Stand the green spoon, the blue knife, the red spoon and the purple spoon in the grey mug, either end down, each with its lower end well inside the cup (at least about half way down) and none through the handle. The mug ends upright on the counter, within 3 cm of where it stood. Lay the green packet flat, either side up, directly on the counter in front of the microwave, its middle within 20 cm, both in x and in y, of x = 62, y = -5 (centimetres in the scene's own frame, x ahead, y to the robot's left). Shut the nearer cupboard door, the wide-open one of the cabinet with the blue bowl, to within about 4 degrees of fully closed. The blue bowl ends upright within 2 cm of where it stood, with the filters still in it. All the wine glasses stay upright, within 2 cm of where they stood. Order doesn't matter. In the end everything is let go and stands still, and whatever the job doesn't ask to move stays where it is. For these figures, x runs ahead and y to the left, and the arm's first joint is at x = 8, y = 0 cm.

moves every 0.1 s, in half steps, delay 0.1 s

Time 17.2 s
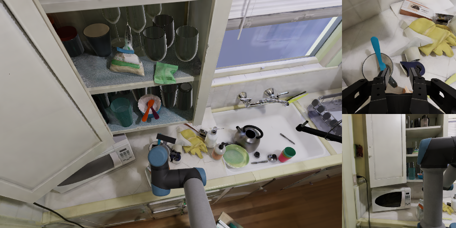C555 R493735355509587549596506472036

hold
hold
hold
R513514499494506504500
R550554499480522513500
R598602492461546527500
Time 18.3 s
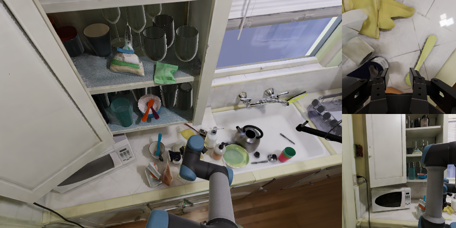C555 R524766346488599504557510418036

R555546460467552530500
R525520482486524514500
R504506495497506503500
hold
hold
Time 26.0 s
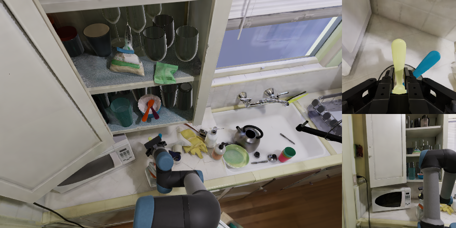C555 R472755370473573563584486552016

hold
hold
R499498502500500500520
R499498502500500500520
R499498502500500500520
R500498500500500500511
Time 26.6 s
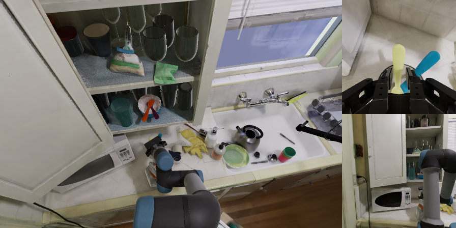C555 R472755371473573563584487552030

R503490493
R507480483
R511456468502502501500
R515440458504504501500
R505410461511514504500
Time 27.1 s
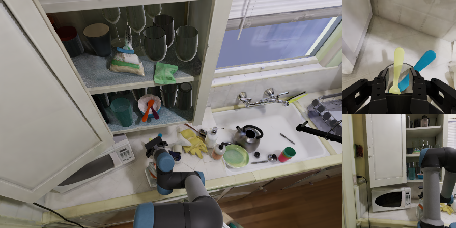C555 R474750367473573563584486552036

R497396469517524507500
R488380476522532511500
R486380477523534512500
R483376478523534512500
R483376478524534510500
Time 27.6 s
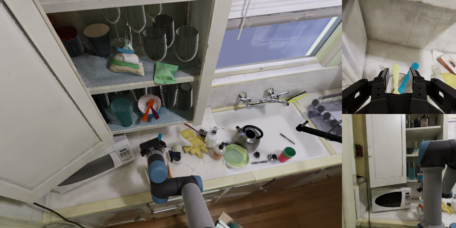C555 R472725361483561577594486531036

R482374480526534510500
R481376482525534512500
R479374483525534512500
R479374483525534512500
R478380485525534512500
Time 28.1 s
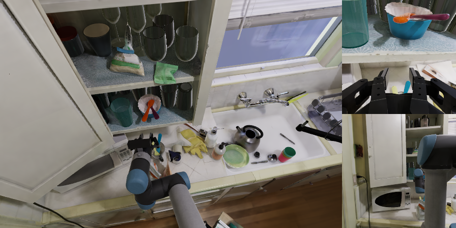C555 R468697357501544590600491503036

R478386485523532512500
R483414489516524509500
R486442492511516504500
R494476498506506502500
R496492499
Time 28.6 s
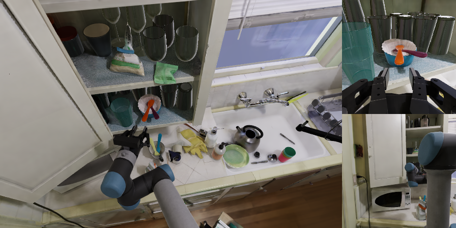C555 R465677354517531593598499482036

hold
hold
hold
R501504509510500497500
R503506519519500495500
R504510527528500494500
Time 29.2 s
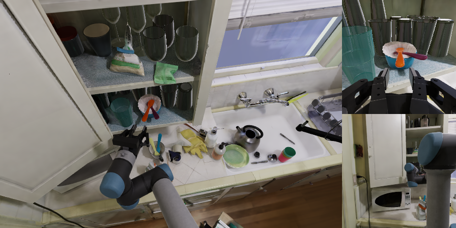C555 R465676355517527595598500482036

R506510528528502494500
R508512529527502496500
R508512527526502493500
R508510527526500493500
R506508528528500494500
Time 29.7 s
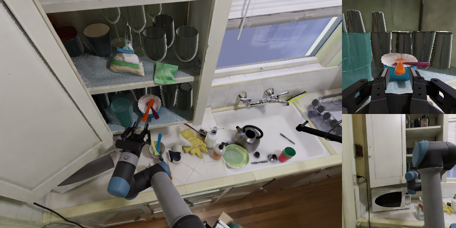C555 R466678361519505598598500481036

R506508528527500496500
R506508528528500494500
R506508528528500494500
R506508528528500494500
R506508528528500494500
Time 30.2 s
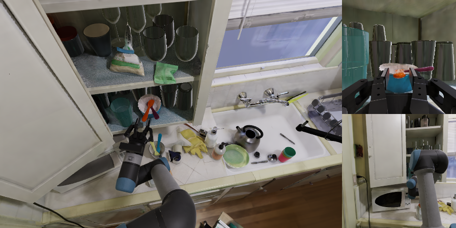C555 R467679367518482597598500482036

R506508528528500494500
R503506519517500496464
R503504510507500499464
R501500503500500500466
R501500503500500500480
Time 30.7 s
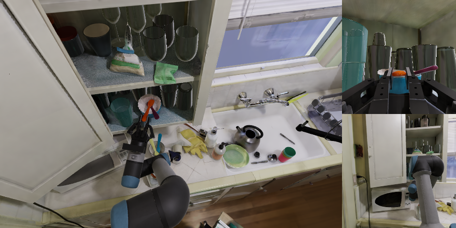C555 R468681371517468593598500482020

R499500502500500500479
R500500500500500500479
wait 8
R501482496
R500462494
R506440468489502500490
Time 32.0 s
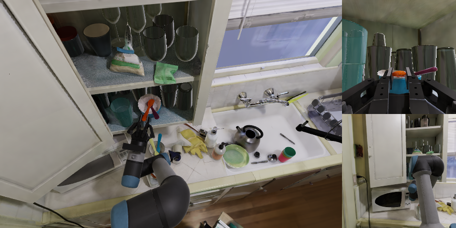C555 R468679371517468593598500482020

R510432444476504501490
R515428413464506503490
R517430405460506503490
R519432400458506503490
R519432400456506502490
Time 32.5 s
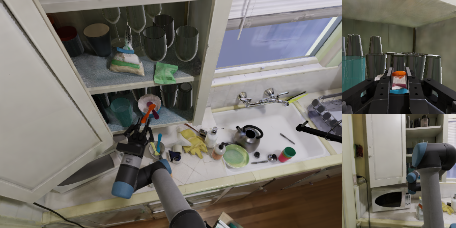C555 R471664356521490597598496479020

R517432399455506504490
R518434397457506504490
R518436402460506503490
R518436406460506503490
R512450432471504503490
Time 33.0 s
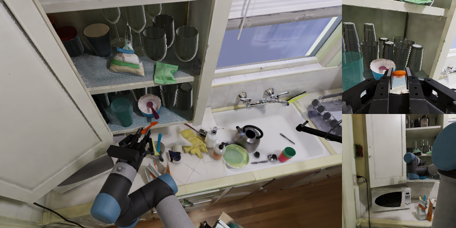C555 R475650334526524594597490476020

R508462449480502503490
R502484479493500501490
R500488489
hold
hold
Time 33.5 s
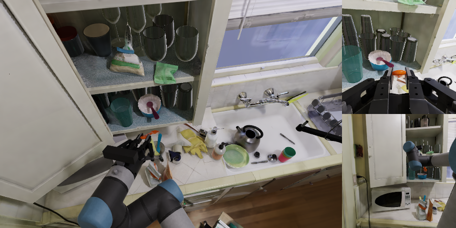C555 R476644325526535590596488476020

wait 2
R496514511499498497490
R483558543490494494490
R468624584478486489490
R460690620467478487490
R466742633459470484490
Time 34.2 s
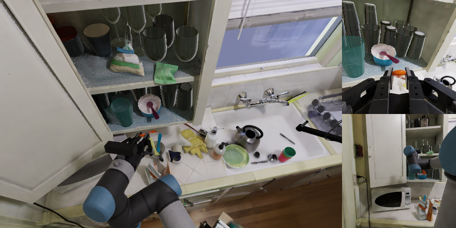C555 R473658335523542588597483483020

R480774630456466487490
R496790613454464490490
R511784586457466495490
R521760556461468500490
R525720529469472503490
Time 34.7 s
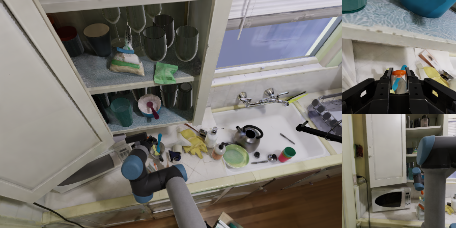C555 R470718360505568574595475516020

R521670513477476504490
R514606503486484503490
R507550499495494502490
R503516497
R503506497
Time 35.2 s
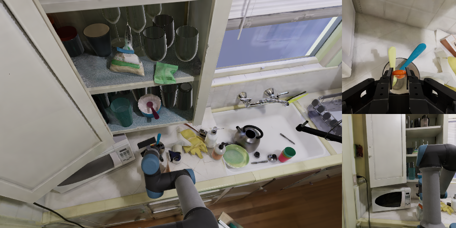C555 R473746363494576564593480532020

R501506496
R501506496
R501504498
hold
hold
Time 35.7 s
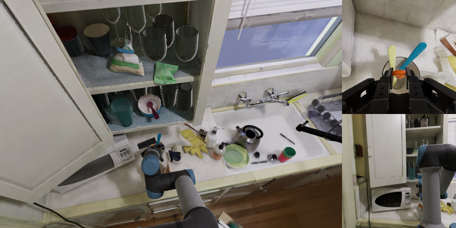C555 R473747363495577564593480532020

R500500500498500499519
R500500500500500500519
R500498500500500500519
R499498502500500500512
R501488492
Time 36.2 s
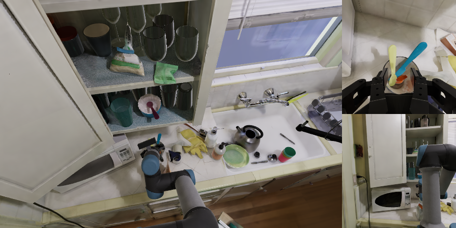C555 R473747363495577564593480532039

R502476484
R506448470503498503500
R507428462507498505500
R514398471514496512500
R519384484521494517500
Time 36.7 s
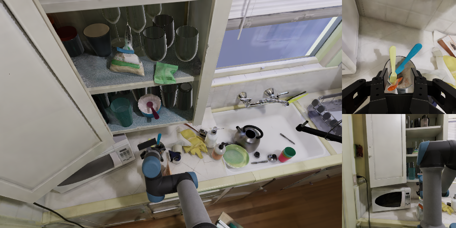C555 R474737358492575565593482532040

R527370498527492524500
R526368500529492525500
R527366502529494525500
R527366502530494523500
R528366500528494522500
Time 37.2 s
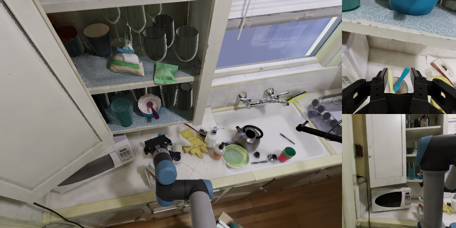C555 R480708357477558578593491534040

R528364500528492522500
R528368500526492521500
R527370502525494519500
R519402501518496514500
R513428501513498510500
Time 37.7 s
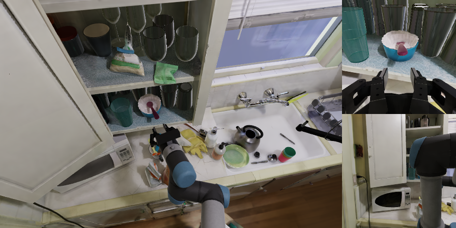C555 R486680358464536586592499538040

R506466500507498505500
R504482500
R500494500
R500494500
R500496500
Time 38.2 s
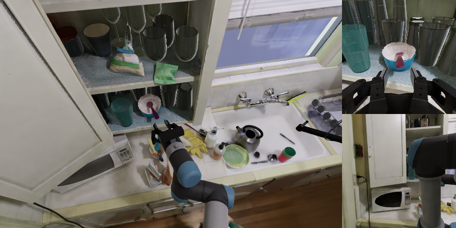C555 R487673358462531587592500539040

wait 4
R496502509509500504500
R492506520519500507500
R489512528526500510500
R487514527525500512500
R487514527525500512500
R487516527525500512500
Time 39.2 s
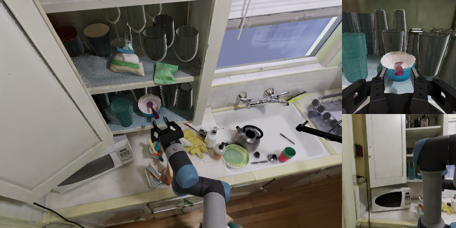C555 R485674363461514591592500539040

R489516528526500510500
R489516528526500510500
R489514528525500512500
R487514527523500512500
R489514528523500512500
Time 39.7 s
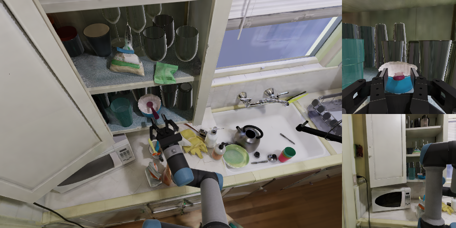C555 R483677369461491592592500539040

R488512530526500510500
R493510519517500507460
R494506509507500503460
R498502499500500500461
R499502502500500500477
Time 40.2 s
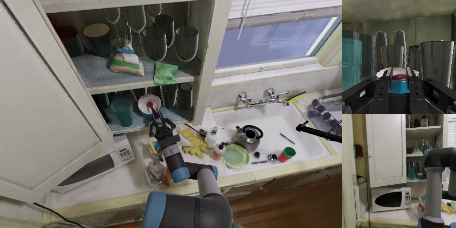C555 R481678373462477590592499539022

R499502502498500499479
R499502502497500501479
R500502500500500500479
hold
hold
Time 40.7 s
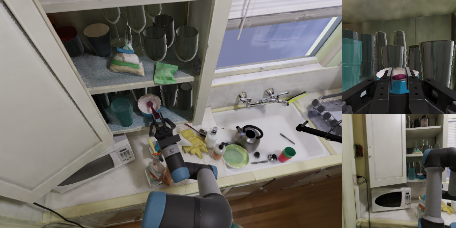C555 R481678373462477590592500539020

hold
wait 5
R501486498
R500472496
R506446481494498500490
R508430469489498500490
